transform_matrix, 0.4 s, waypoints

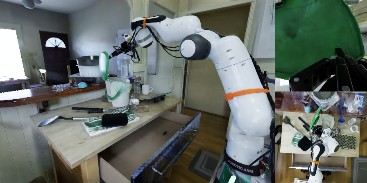R 812 61 391, 55 66 -51, -76 65 3, 0. Camera -3 635 403, 66 -71 -26, -73 -68 0
matrix: -0.353 -0.755 0.552 0.812 -0.373 0.655 0.658 0.061 -0.858 0.027 -0.513 0.391; gripper: 0.000

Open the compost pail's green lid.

matrix: -0.361 -0.739 0.569 0.825 -0.396 0.674 0.624 0.062 -0.844 0.000 -0.536 0.384; gripper: 0.001
